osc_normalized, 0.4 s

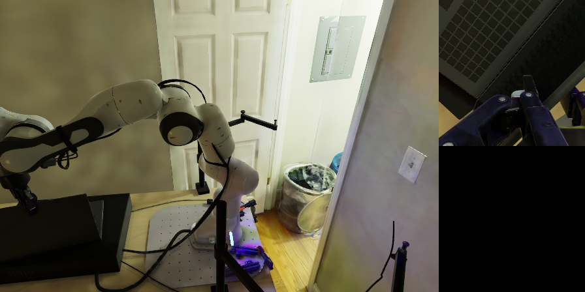R 653 96 311, 3 -4 -100, -75 66 -5, 24. Camera 140 842 954, -11 -85 -52, -99 13 0

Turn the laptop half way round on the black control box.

[-0.005, 0.040, -0.007, -0.045, -0.006, 0.006, 1.00]
